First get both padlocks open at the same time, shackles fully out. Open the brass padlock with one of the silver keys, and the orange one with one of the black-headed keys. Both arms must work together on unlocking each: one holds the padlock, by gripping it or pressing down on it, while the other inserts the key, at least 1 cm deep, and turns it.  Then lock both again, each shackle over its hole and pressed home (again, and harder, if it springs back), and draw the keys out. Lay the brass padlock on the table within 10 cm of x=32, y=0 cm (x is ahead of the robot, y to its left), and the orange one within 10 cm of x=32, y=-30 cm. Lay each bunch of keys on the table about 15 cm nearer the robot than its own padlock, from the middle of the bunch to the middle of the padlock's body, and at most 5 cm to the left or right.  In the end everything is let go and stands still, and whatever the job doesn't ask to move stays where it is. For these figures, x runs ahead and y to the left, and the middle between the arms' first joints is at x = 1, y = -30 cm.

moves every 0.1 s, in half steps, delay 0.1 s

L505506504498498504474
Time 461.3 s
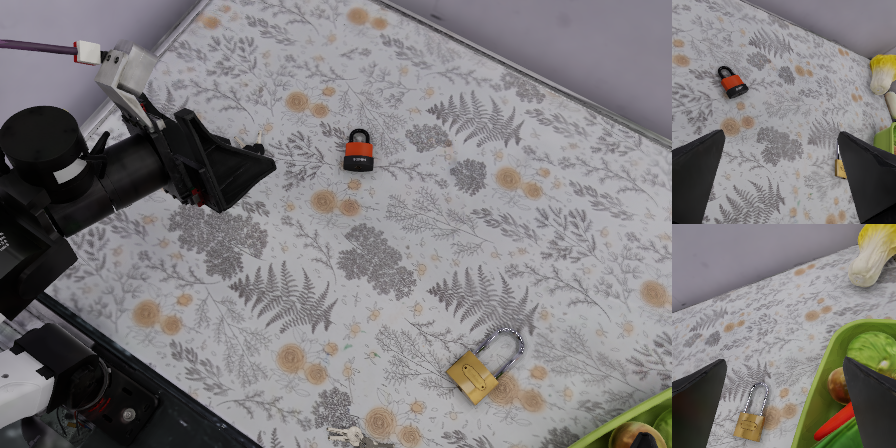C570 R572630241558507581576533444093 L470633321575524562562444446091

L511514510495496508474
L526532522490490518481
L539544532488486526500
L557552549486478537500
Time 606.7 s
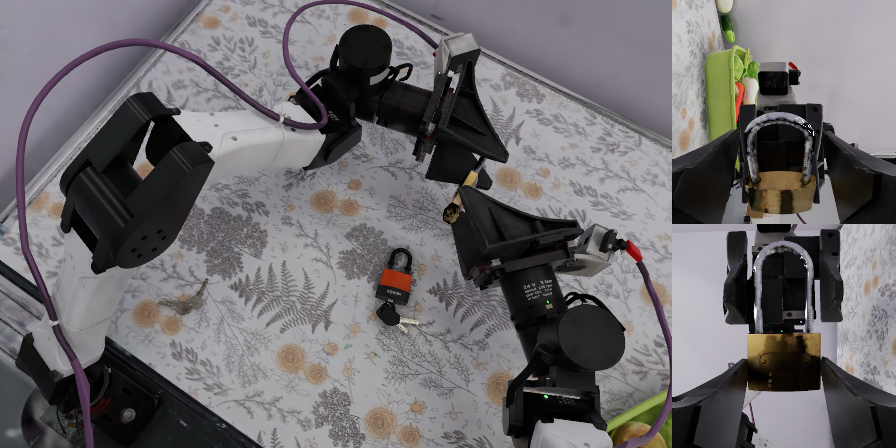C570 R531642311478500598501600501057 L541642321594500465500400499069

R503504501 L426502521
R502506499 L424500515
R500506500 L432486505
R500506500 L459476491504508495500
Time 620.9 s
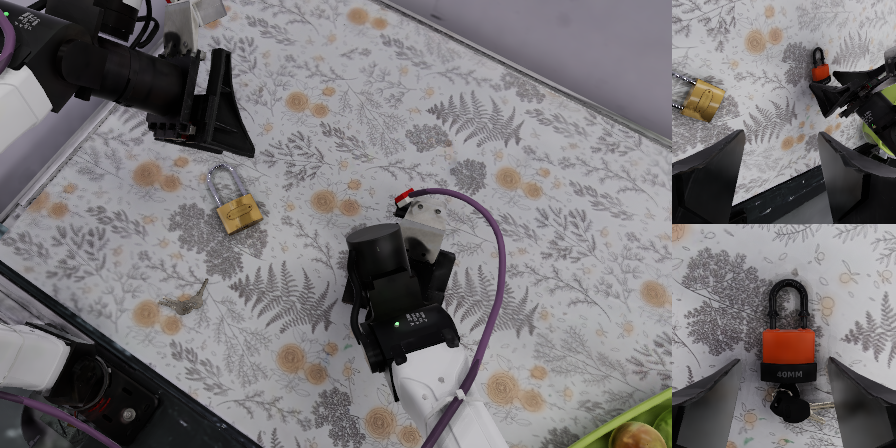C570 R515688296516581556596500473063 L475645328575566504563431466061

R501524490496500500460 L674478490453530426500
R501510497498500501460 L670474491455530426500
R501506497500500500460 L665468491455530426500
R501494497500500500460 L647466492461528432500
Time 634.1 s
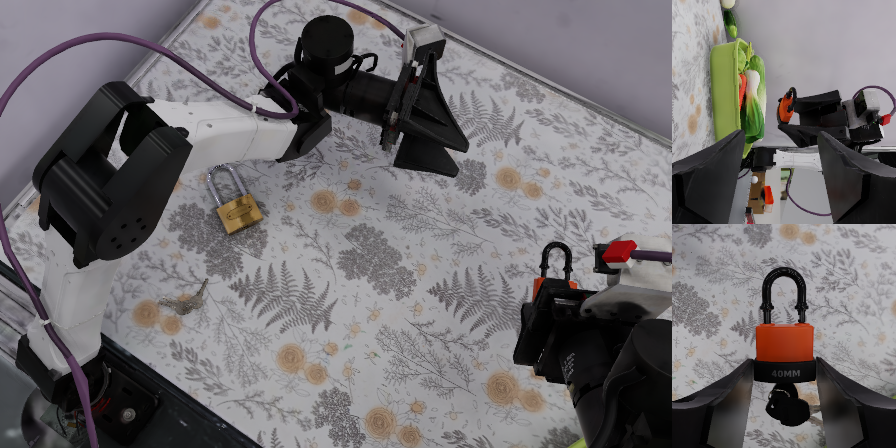C570 R551642280510558581599500488048 L532643323593500465500400499061

hold
hold
L492500505
L481500507
L481500507
L486500504
L496500500
L506500498
L506500498
L504500500
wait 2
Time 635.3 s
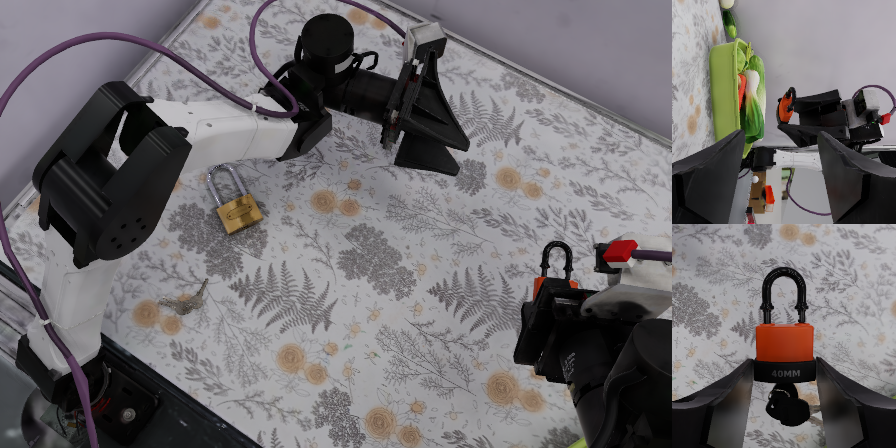C570 R551642280510558581599500488048 L532642323593500464499400499061

L500504500
L501504502
hold
hold
hold
hold
hold
hold
hold
L491504504
L481504507
L481504507
L482504502
L494504499
L505504497
L505504497
L502504496
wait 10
L491502504
L480504506
L480504506
L484502501
L494502499
L505500497
L505500497
L502500496
hold
hold
L491500504
L481498507
L481500507
L485500502
L494500499
L505500497
L505498497
L502498496
hold
hold
L491498504
L481498507
L481498507
L484498501
L494498499
L505498497
L505498497
L503498498
hold
hold
L491498504
L481498507
L481498507
L485498502
L496498500
L505498497
L505498497
L502498496
hold
hold
L491498504
L481498507
L481498507
L485498502
L494498499
L505498497
L505498497
L503498498
hold
hold
R498500504503500508490
R494502509504500514490
R490504521508502531490
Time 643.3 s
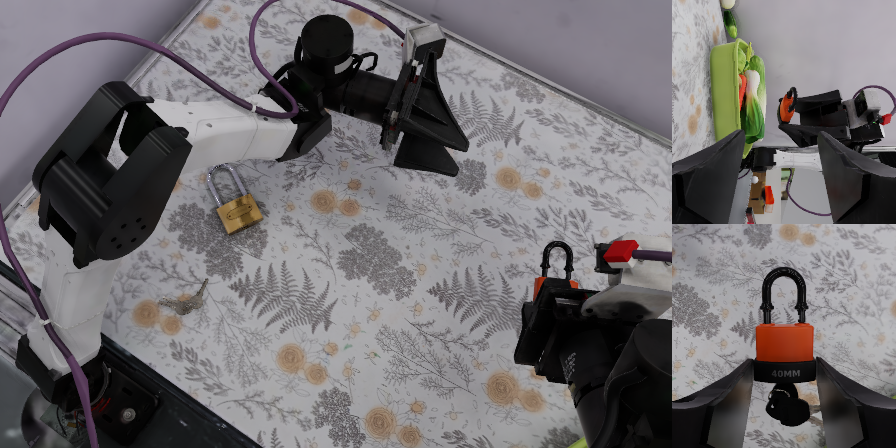C570 R552641280509558581599501488048 L532643323594500465500400499061

R481504533511504547490
R473506546516504566490
R466512558518504576490
R460518564518504584490
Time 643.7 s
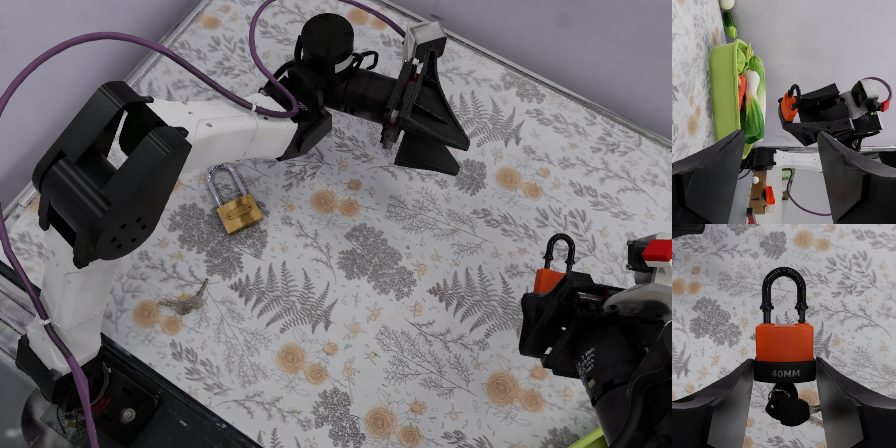C570 R551640284500553585596524485048 L532642323594500465499400499061

R456520561517502586490
R454524558517502589490
R455526555517500589490
R456520554518502591490
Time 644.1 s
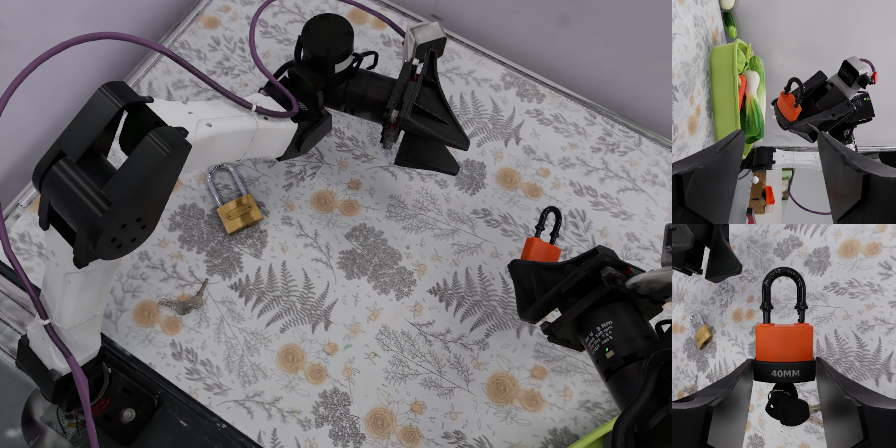C570 R546642293484541590577562486048 L532642323594500465499400499061

R456516554519500590490
R458508553519502590490
R460504552521502589490
R463502550521502589490
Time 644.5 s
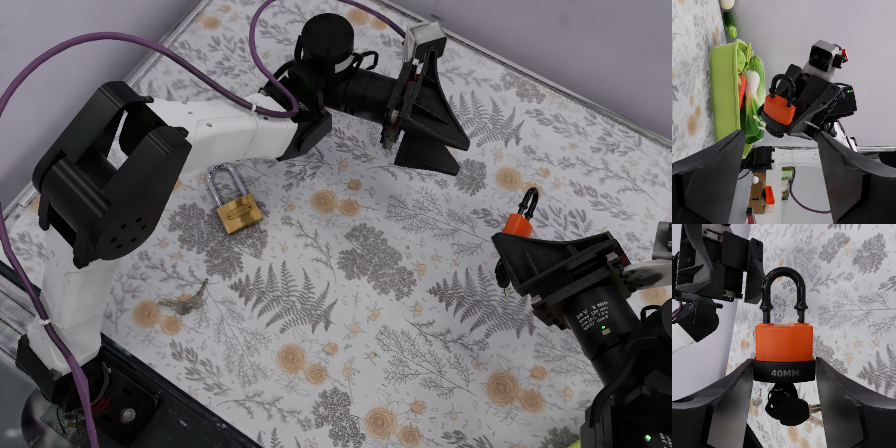C570 R542645302474525593546588489048 L532642323594500465499400499061

R462500548523502588490
R446492542521500581490
R431482533520500572490
R425472517517498553490
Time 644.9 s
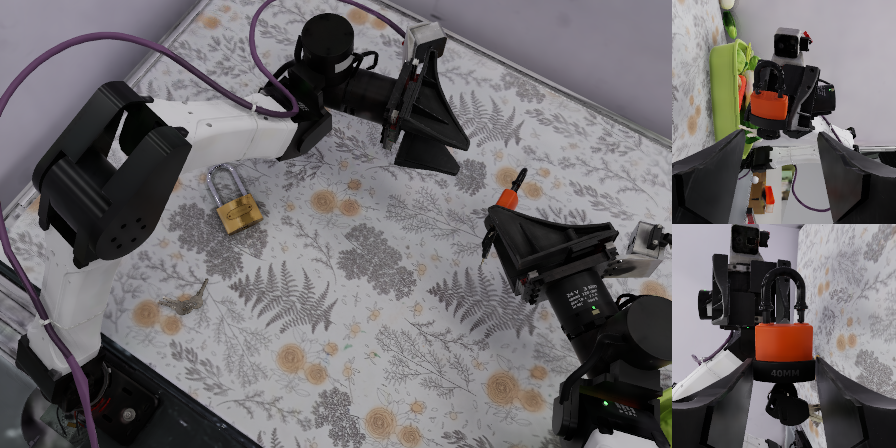C570 R538646308470510595516599494048 L532642323594500465499400499061

R436472508513500535490
R467486500507504522490
R487504499501506513490
R501516497499506510490
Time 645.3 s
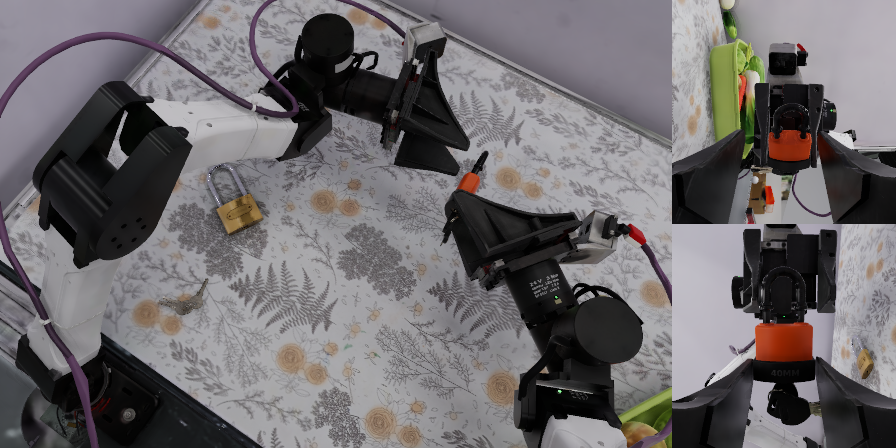C570 R529640310467500595504600501048 L532643323594500465499400499061

R501520497497506507490
R498522497497504507490
R497526495496504505490
R497524495496502505490
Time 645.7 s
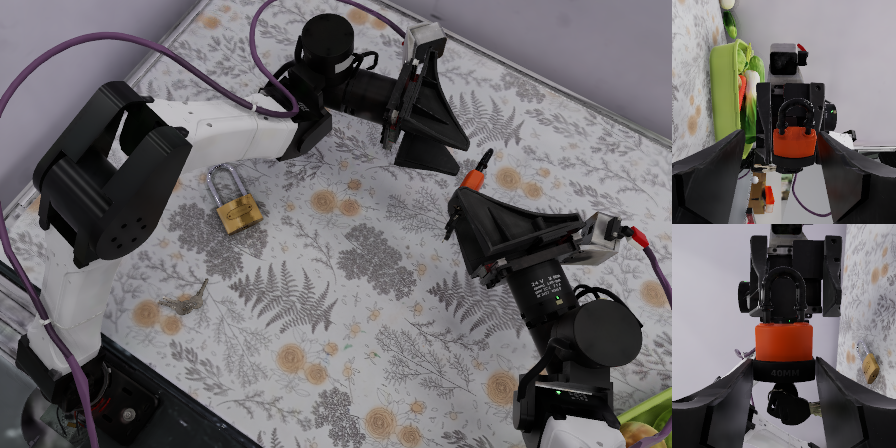C570 R530640309470499595502600502048 L532643323594500465499400499061

R499518498
R498512501
R498506501
hold
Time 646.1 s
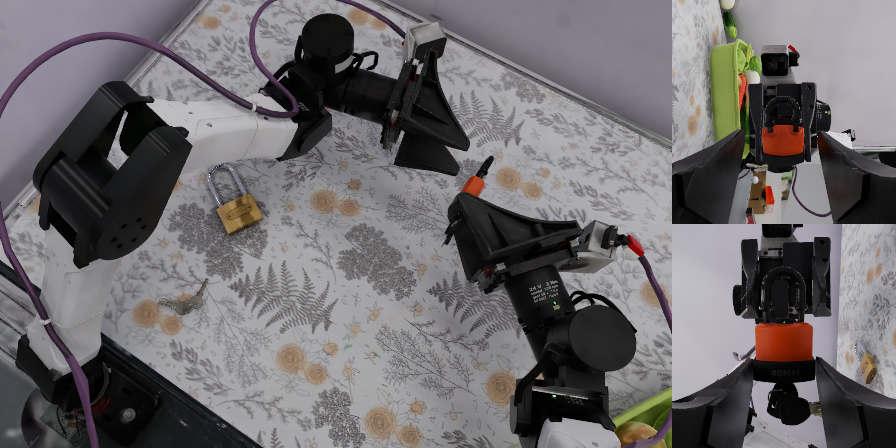C570 R530642309471500596500600500048 L532643323594500465499400499061

hold
hold
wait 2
L502500499500502504500
L503500501502502506500
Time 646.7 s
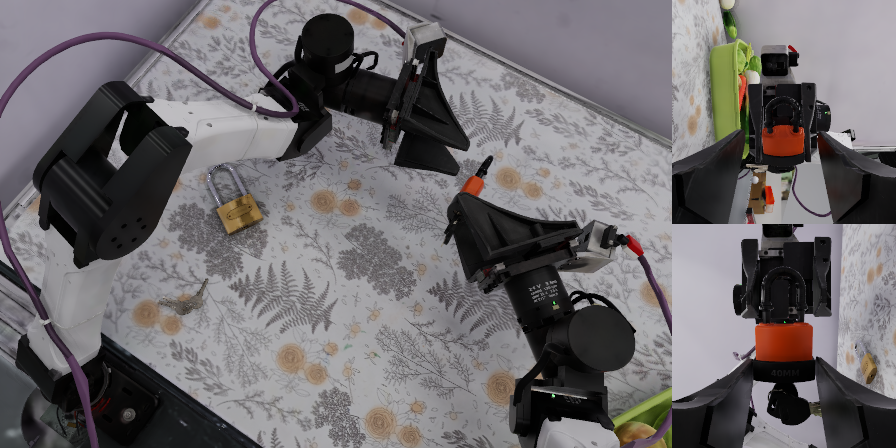C570 R530642309471500596500600501048 L532643324594500465500400499061

L504500500504502509500
L506500498506500510500
L505498497508500512500
L504494495509500511500
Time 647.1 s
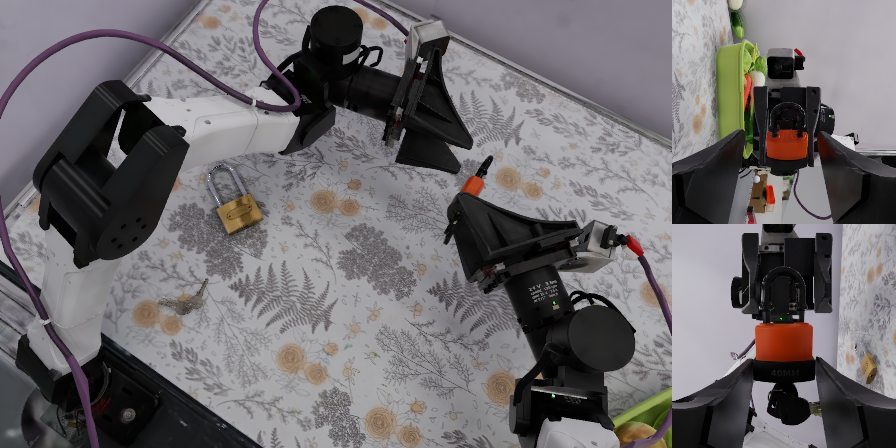C570 R530642309471500596500600501048 L533644325593505464505400498061

L503488493507502507500
L502482492507502503500
L499478491
L498476489
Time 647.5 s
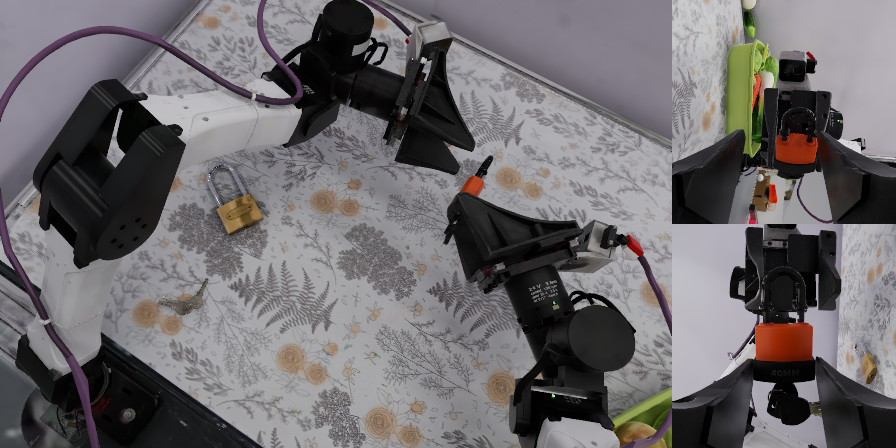C570 R530642309471500596500600501048 L534646325593510464510401497061

L506474484505500497500
L515474479504500495500
L528474473506500494500
L536474470506500494500
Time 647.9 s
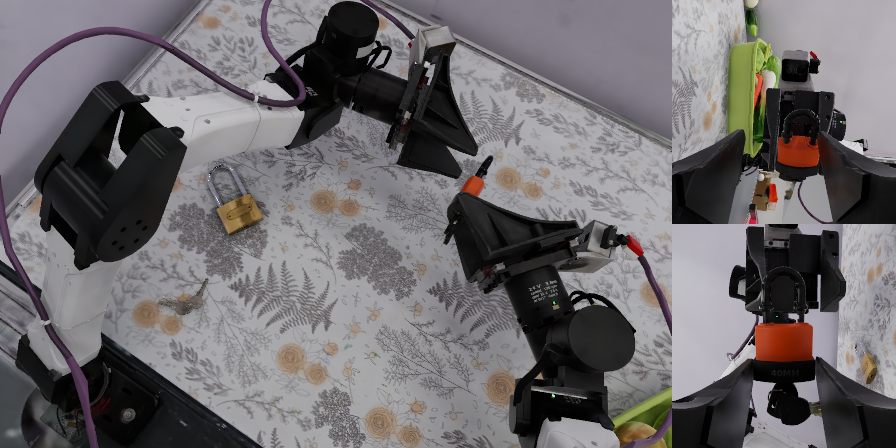C570 R530642309471500596500600501048 L535647323592511464510401496061

L536474475505498492500
L532474480503498493500
R496500500 L526480481
L517482486
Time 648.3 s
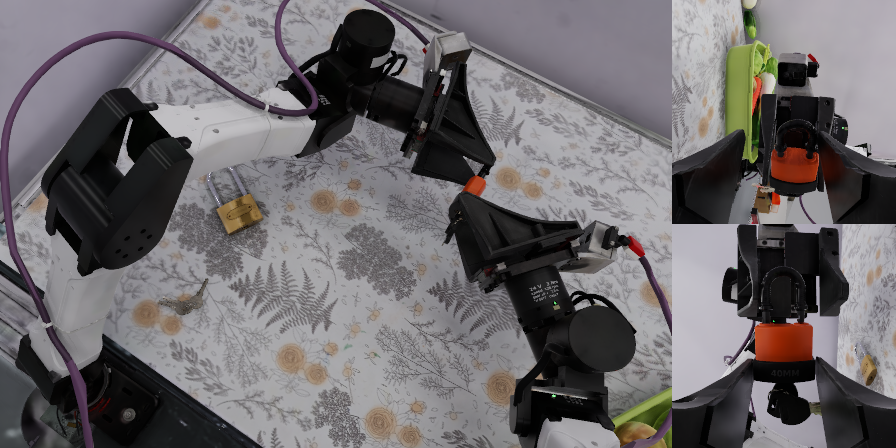C570 R530642309471499596500600501048 L540645318592511463510401495061

L507486503
L503488508
L501488509
L501488509
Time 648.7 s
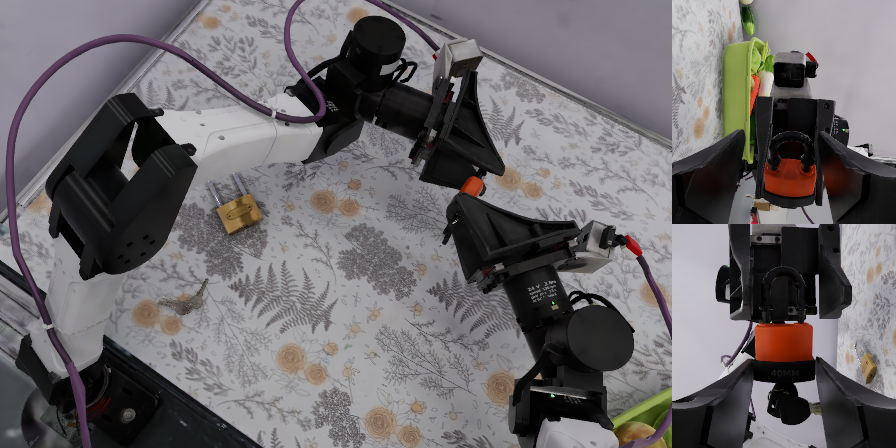C570 R530642309471500596500600500048 L541645317592511463509401494061

L502488506
L502492506
L500494504
L500498504
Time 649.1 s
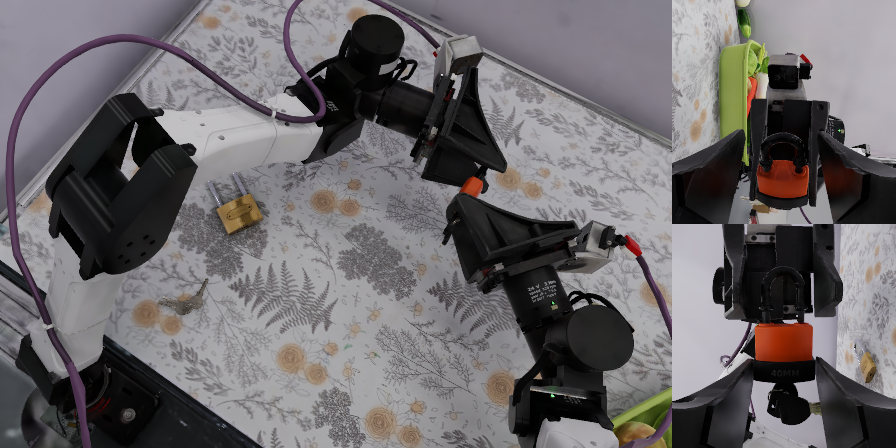C570 R530643309471500596500600500048 L541643318593509463508400494061

hold
L499502503
L499504503
L498504504
L499504503
L498504501
L498504501
L498504501
L498504501
L498504501
L500504500
L500504500
L499504498501500502460
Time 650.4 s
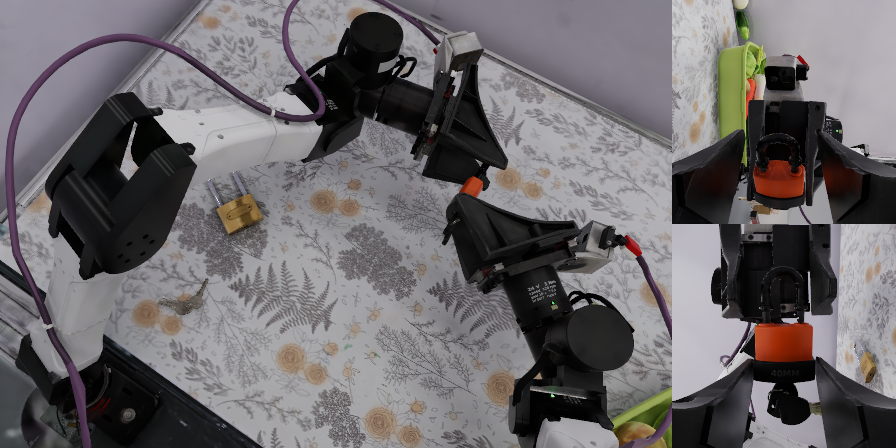C570 R530643309471500596500600500048 L541643318593509464507400494056

L499504498501500502460
L500504500501500502460
L499502498500500500469
L499502498500500500469
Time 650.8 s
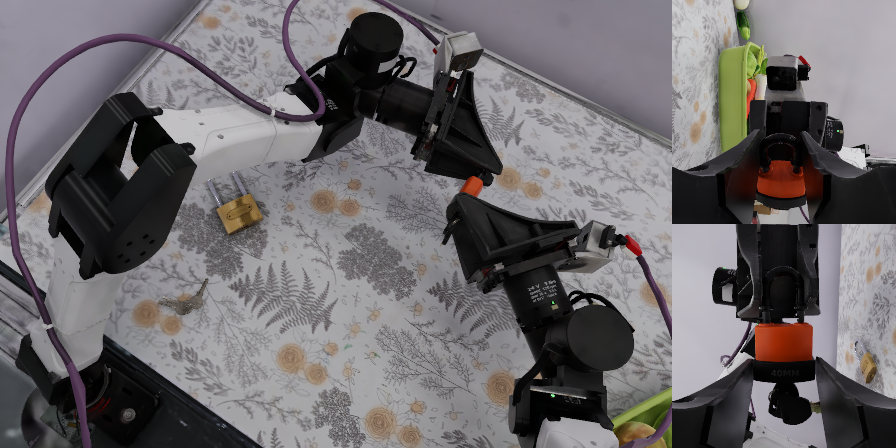C570 R530642309471500596500600500048 L541643318593509464507400494032

L499502498500500500469
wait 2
R502498503 L497502495499500498490
R504500507 L495502492497500495490
R505498508 L492502488
R506498510 L492500484
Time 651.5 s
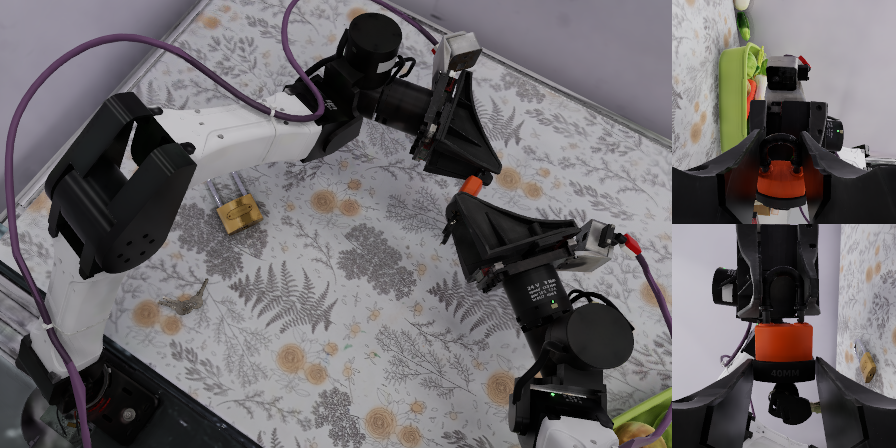C570 R529643310469501595500600499048 L541644319593508465507400495032

R505494508 L495494482
R507490507 L497490481498504494490
R508488505 L497488481498504494490
R508488505 L497488481498506494490
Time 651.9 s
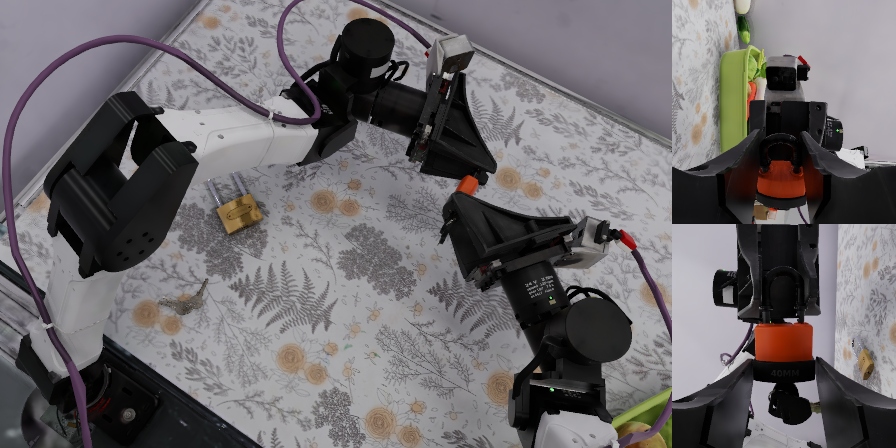C570 R529644310468501595500600499048 L540644319594507466506400496032

R508490505 L498490482498506494490
R508490505 L498490482497506492490
R508492505 L498492482497506492490
R508494502 L498494482498506494490
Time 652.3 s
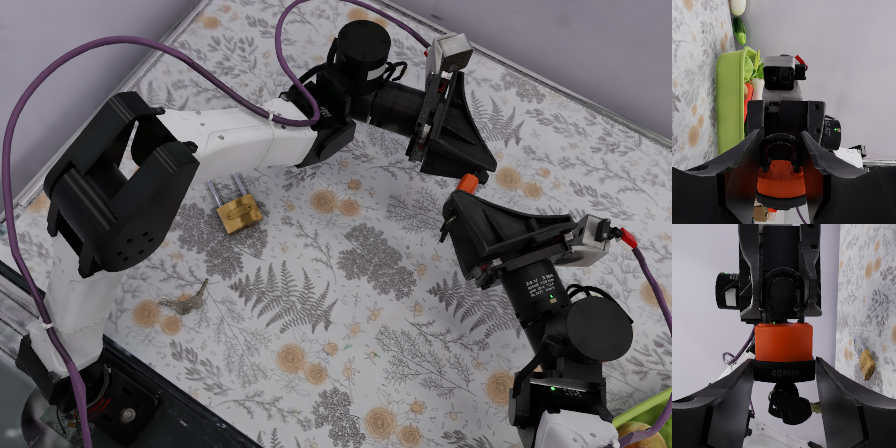C570 R529643311468501595500600499048 L540643319594505467504400497032

R508494502 L499496484497506495490
R508498502 L500498486498506497490
R508500502 L500500486498506497490
R508502502 L501504487496506498490
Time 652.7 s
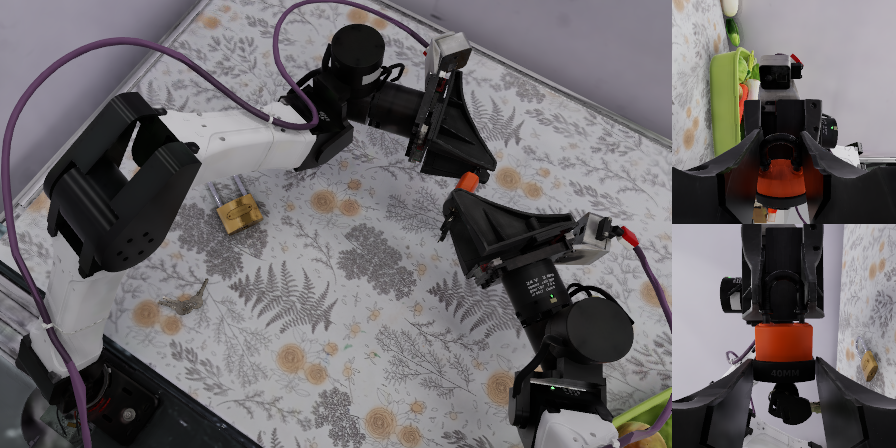C570 R529642311468499595501600501048 L540642319594502467501400497032

R508504502 L501506487496506498490
R508506502 L502508489494506499490
R508506502 L502508489494506499490
R506506501 L501508490496504500490
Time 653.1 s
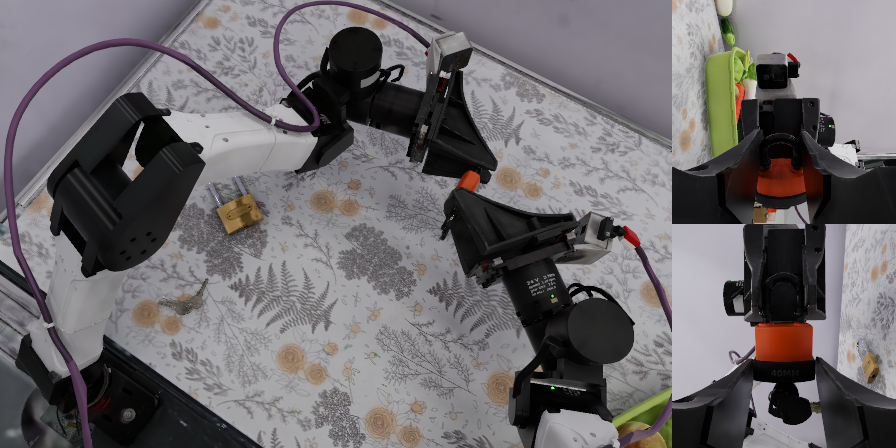C570 R529642311469499595501600502048 L540642318594499466499400498032

R504506500 L500508493
R502504499 L500504496497502499490
hold
L501502497496502498490
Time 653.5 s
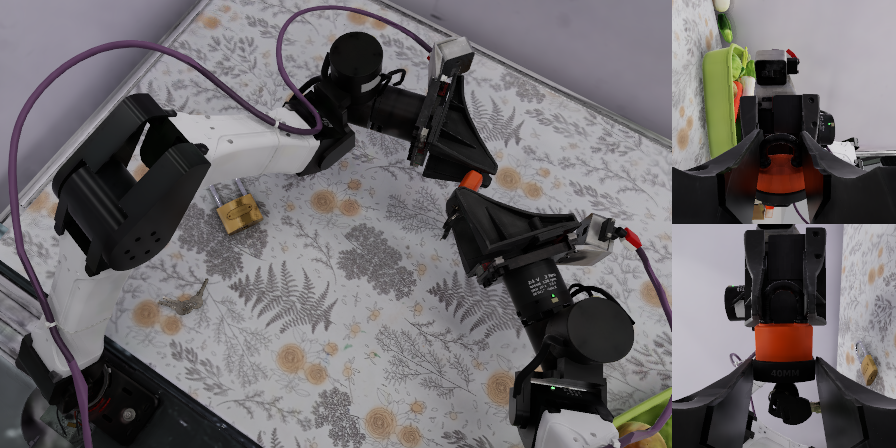C570 R530642311470500595500600500048 L540642318594499465498400500032

hold
L499498498497500495490
R499496498 L499496498
R499494498 L499494498498500494490
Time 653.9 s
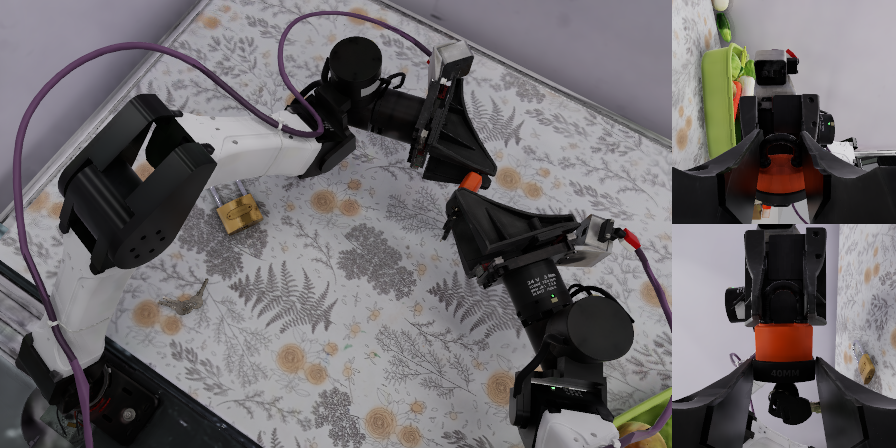C570 R530643311469501595501600499048 L540643318594497465497400501032

R499494498 L500492500498502494490
R499492498 L500490500498502494490
R499492498 L500492500501500497490
R499492498 L500492500504500502490
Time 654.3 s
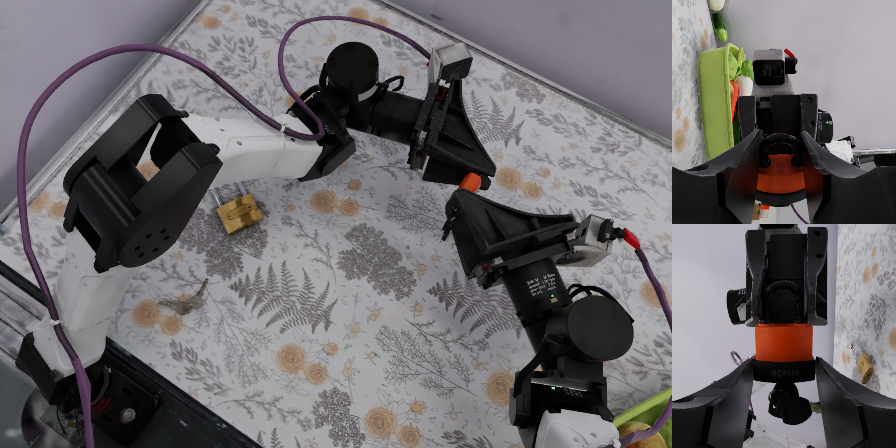C570 R530643311469501595501600499048 L540643318593495465496400502032

R499492498 L500492500506500506490
R499492498 L500494500508500509490
R500492500 L499492498508500509490
R501492502 L498490497509500506490
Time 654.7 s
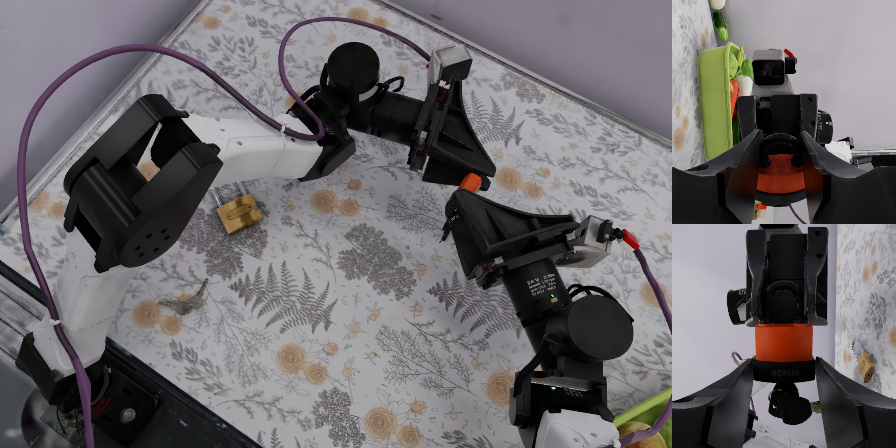C570 R530644311469502595499600498048 L540644318594497465498400503032

R501492502 L498490497509500504490
R501492502505500497490 L498490497509500504490
R499492498505500497490 L500490500508500502490
R496492493505500497490 L503490505508500502490
